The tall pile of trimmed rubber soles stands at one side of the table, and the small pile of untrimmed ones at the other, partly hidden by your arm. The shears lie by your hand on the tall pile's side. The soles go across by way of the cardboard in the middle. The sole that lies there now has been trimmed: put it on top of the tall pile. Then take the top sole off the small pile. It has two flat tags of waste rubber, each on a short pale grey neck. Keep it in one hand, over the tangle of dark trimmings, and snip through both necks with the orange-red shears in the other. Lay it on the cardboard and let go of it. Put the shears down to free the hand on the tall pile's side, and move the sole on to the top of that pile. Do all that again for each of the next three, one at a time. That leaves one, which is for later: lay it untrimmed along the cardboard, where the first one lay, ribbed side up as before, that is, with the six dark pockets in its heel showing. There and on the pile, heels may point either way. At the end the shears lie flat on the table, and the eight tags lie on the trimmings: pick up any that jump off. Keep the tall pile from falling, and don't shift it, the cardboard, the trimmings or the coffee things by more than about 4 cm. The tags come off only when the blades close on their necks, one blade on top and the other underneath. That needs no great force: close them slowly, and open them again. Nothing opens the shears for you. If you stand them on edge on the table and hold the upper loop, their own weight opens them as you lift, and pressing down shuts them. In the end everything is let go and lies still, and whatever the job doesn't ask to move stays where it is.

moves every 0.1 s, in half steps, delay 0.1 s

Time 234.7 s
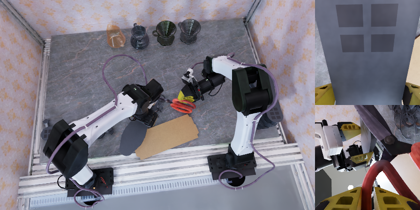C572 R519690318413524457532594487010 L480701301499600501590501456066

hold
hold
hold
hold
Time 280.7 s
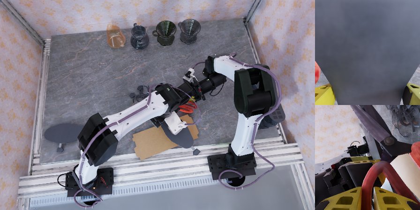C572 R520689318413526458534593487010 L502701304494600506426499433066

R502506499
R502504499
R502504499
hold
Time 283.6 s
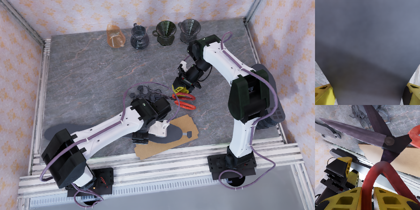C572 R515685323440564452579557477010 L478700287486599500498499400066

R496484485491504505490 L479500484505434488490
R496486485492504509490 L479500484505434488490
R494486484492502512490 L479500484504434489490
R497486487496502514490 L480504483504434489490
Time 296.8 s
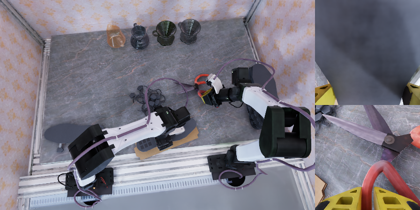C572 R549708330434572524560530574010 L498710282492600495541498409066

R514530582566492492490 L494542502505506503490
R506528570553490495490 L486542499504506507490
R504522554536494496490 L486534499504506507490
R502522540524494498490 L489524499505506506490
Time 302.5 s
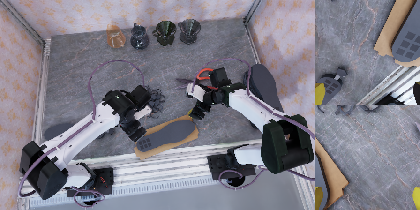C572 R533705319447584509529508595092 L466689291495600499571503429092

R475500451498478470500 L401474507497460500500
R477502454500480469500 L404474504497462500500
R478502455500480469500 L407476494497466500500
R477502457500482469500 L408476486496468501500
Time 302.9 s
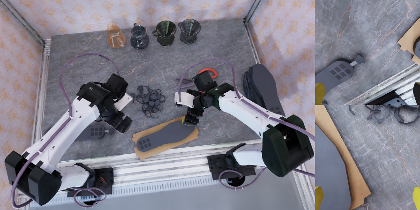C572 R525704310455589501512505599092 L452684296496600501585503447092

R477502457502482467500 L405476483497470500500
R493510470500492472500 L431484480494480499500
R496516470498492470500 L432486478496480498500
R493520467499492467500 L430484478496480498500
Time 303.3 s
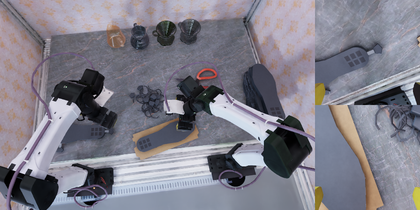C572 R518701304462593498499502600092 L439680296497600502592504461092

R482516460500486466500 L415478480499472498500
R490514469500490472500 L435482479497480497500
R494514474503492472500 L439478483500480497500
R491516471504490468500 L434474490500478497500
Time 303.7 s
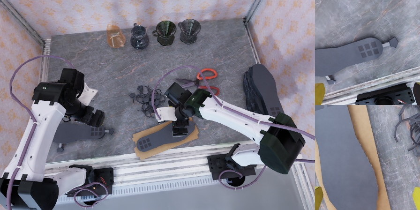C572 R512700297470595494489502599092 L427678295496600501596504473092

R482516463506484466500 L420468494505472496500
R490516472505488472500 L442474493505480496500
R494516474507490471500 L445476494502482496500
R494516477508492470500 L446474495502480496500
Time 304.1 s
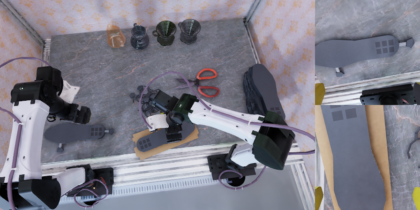C572 R506699291478597494478502598092 L415674295496600503599505487092

R487514475510490471500 L439472499502476496500
R491516476508490472500 L446482498501478494500
R507518489508496475500 L469496497496488493500
R509518495508498478500 L476498496496490493500
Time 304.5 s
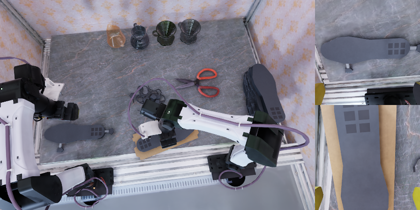C572 R500699286485599494470501595092 L406669296494600506600506499092

R512518495508498478500 L480496498498490494500
R506518495509498480500 L479494499499488493500
R507518496507498481500 L482496500499490493500
R510520499507500481500 L483498498499492493500
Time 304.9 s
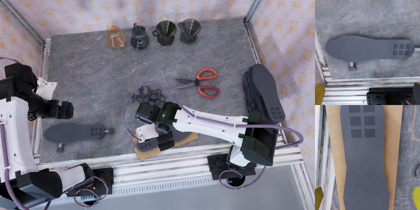C572 R498698283488599495466500594092 L402668296494600506600506504092

R511518501507500481500 L486500499499492493500
R510518499507500481500 L486500499499492493500
R509518498507498481500 L486500502499492493500
R513520503507500481500 L490500501498494491500
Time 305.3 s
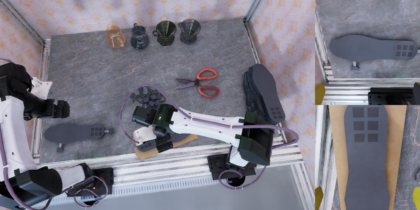C572 R496698282490599496464500593092 L399667296493600506600506507092

R517520504507502484500 L497502500498494491500
R520520509507504484500 L502504499498496491500
R520520509507504484500 L503506497499496493500
R520520509506504485500 L503506497499496493500
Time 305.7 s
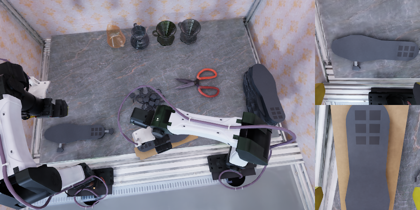C572 R496698281491600496463500593092 L397667296493600506599506508092

R519520507506504485500 L503506497499496493500
R516516507505502488500 L502504499498498494500
R511512504505502491500 L502504499
R507506502 L502504499
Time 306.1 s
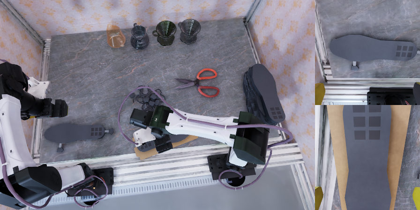C572 R497700282496600498464500593092 L398667296495600505599504509092

R504502499
R503502500
hold
hold
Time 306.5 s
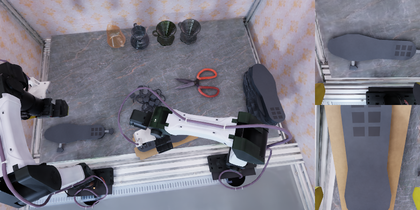C572 R498700282497600499465500594092 L398668296497600505600503509092

hold
R487516503499498506500
R475532508502498512500
R480554504502498509500
R488570502501496507500
R491568502501496504500
R491560502501496507500
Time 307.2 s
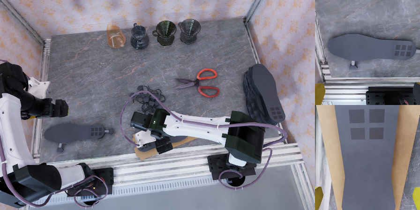C572 R499708282499600499465501594092 L398668296497600504600503509092

R487546503502496509500
R487540503502496509500
R487532503501496507500
R491528502501496504500
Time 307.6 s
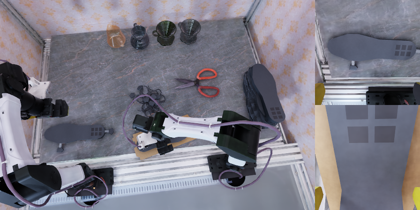C572 R500714282500600499465501594092 L398668296497600504600503509092

R493520501
R493514501499496506500
R493510501499496506500
R491510502499496506500
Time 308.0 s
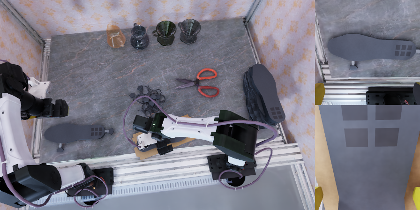C572 R499716282500600499465501594092 L398668296497600505600503509092

R493510501499496506500
R493510501499496506500
R493508501501496504460
R494504499500498503460
R496502501500498503460
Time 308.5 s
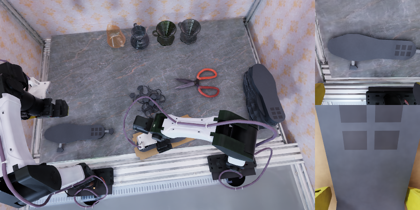C572 R499717282499600499464500593070 L398668296497600505600503509092

R499502498498498501460
R499502498498498501460
R500502497498498501460
R506502495499498498490
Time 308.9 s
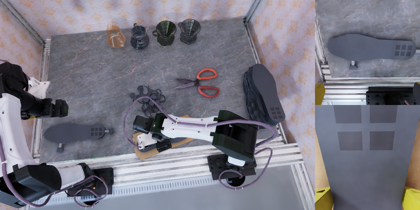C572 R499717282499600499464500593067 L398668296497600505600503509092

R512502493496498495490
R521490491495500491490
R529476488494500487490
R522450489495498491490
R518422493496500493490
R504404499499500498490
R484392506503502510490
R485410504503502510490
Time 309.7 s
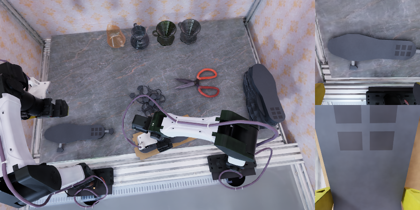C572 R499713282501600498462503593067 L398668296497600505600503509092

R498432501502502506490
R509452498
R510458497
R506458498
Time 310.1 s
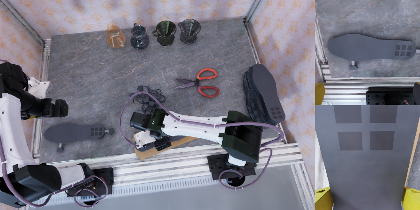C572 R498708282499600499462501593067 L398667296497600505600503509092

R504458499
R503462500
R500472500
R503488500
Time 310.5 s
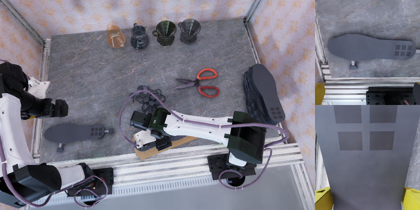C572 R498703282497600499462500593067 L398667296497600505600503509092

R504500499
R502504499
hold
R498504501
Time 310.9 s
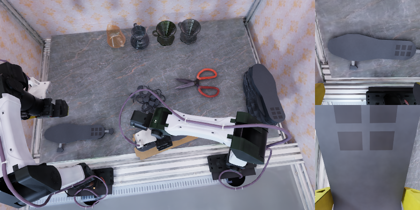C572 R499702282498600499462500593067 L398667296497600505600503509092

R498504501
R498504501
R498504501
R498504501
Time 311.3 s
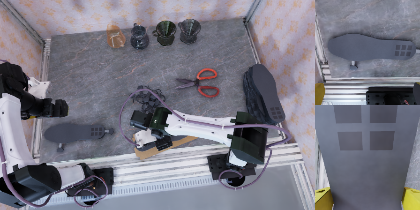C572 R499702282498600499463500593067 L398667296497600505600503509092

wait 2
R522492513498512494490 L501506504503508500500
R546482527498522488490 L501512507504516502500
R560468544498532488490 L502522506504526502500
R567454559499540490490 L504532505503534500500
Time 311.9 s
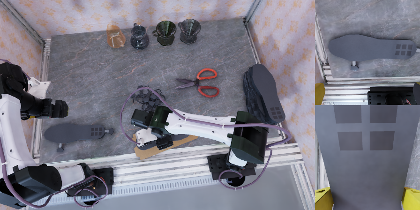C572 R501702284500600498468502595067 L398667296496600505600503505092

R556450552501536494490 L505536506500532500500
R554446552502536496490 L505536509502534499500
R556448552501536494490 L505536509503536500500
R557454549499534493490 L506534508503534500500
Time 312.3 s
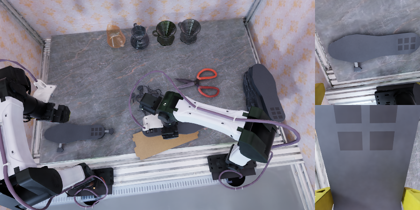C572 R508696293501600497487503599067 L399671295497600504599504491092

R561456551499534493490 L508532509503534500500
R566456551499532493490 L509532511503534497500
R570454556499534493490 L509534511502536499500
R555462538501524494490 L509530511503528497500
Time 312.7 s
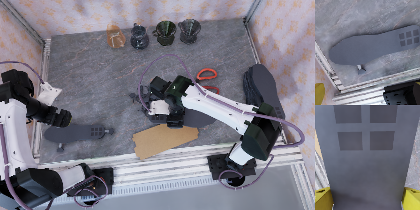C572 R516691302503600496506504600067 L399674294497600504597504476092

R553464539501522494490 L511528509503528497500
R557464541499524496490 L511530509503528497500
R565458556500530497490 L512534508503532497500
R556468545499524496490 L512530508503526497500
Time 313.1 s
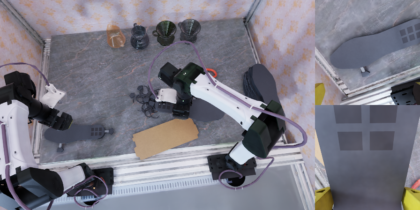C572 R523686311502600497521503598066 L399676293497600504593504464092

R558474538498522494490 L512530508503528497500
R564478536496522493490 L513530510503530497500
R573478544496526493490 L515534508503532497500
R561484535496520495490 L513530510502526496500
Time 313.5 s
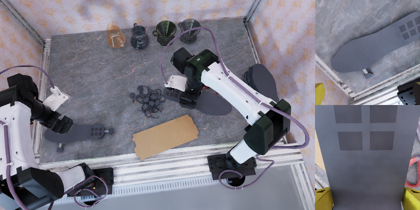C572 R531681319501600498535501594066 L399679293497600503588504453092

R564492527495518494490 L516530510502528496500
R570496522491518492490 L516530510503530497500
R583494527491522492490 L518536506502534496500
R570496525492516494490 L516530507502528496500
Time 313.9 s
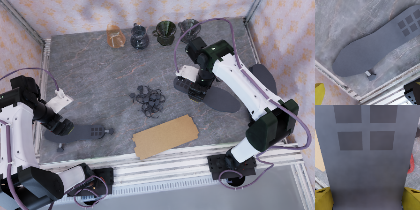C572 R540678325501600498548501587066 L400682292498600503582504443092

R569498523492514494490 L515530508503528497500
R572500524492514494490 L518532509503530497500
R582496530492518494490 L518536506502534496500
R570498525493514495490 L516530507502528496500
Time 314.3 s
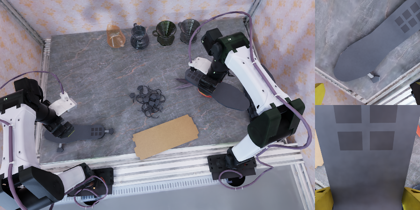C572 R551677330501600498560501580066 L400684292498600503575504434092

R571500519495516494490 L516530507502530496500
R577504514493516495490 L518532506500532497500
R587504516493522495490 L519536505500536497500
R571504514493516495490 L518530506500528497500
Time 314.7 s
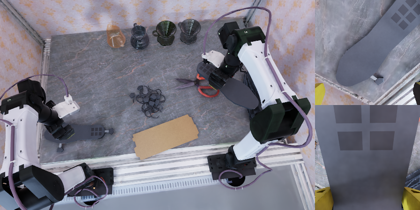C572 R562675335501600499570500571066 L401687292498600502566503425092

R569508505493516495490 L517530504502528499500
R574510498493518495490 L517532504502530499500
R587510495492524496490 L517536502502534499500
R600510492492530496490 L517538502502536499500
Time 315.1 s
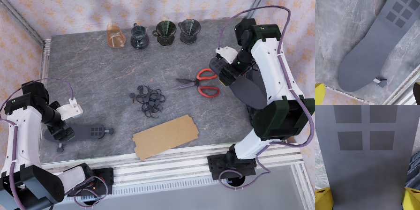C572 R573675337501600499579499561066 L402690291498600502556503417092

R599512490492530496490 L515538503502538499500
R590512490490528498490 L515536503502538499500
R589512488490532498490 L515538503500542500500
R591512484490536498490 L517542502500544500500
